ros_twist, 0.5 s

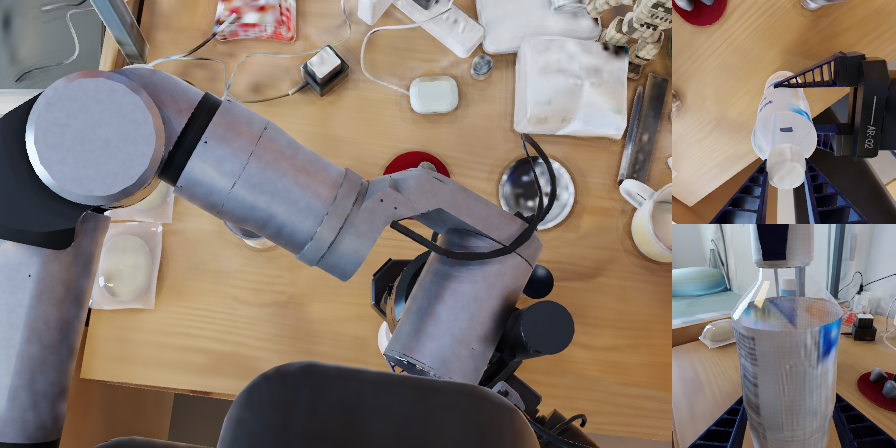R 203 -72 97, 56 83 -6, 83 -56 0, 61. L 201 -71 201, 0 0 -100, -61 -79 0, 28. Camera 144 0 1119, 16 2 -99, 13 -99 0

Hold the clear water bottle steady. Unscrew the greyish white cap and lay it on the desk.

right_twist: {linear: {x: 0.001, y: -0.001, z: -0.002}, angular: {x: -0.01, y: 0.00, z: 0.00}}
right_gripper: {position: 0.019}
left_twist: {linear: {x: -0.001, y: 0.001, z: 0.004}, angular: {x: 0.01, y: 0.00, z: 2.05}}
left_gripper: {position: 0.000}
